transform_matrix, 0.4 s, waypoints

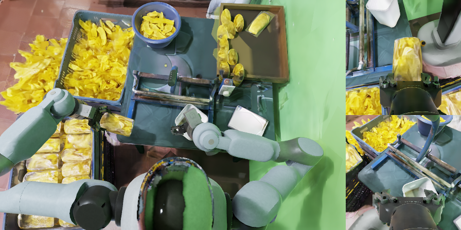R 348 -19 226, 41 27 -87, 56 -83 0, 95. L 338 314 179, 4 -36 -93, -97 22 -13, 74. Camera 47 9 1297, 29 1 -96, 6 -100 1
right matrix: 0.718 0.564 0.407 0.348 0.493 -0.826 0.274 -0.019 0.490 0.004 -0.871 0.226; gripper: 0.095
left matrix: -0.254 -0.966 0.043 0.338 -0.905 0.222 -0.362 0.314 0.341 -0.131 -0.931 0.179; gripper: 0.074

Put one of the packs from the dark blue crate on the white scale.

right matrix: 0.544 0.788 0.288 0.321 0.801 -0.590 0.103 0.010 0.251 0.174 -0.952 0.240; gripper: 0.096
left matrix: -0.467 -0.884 0.021 0.363 -0.823 0.425 -0.377 0.157 0.324 -0.193 -0.926 0.192; gripper: 0.033
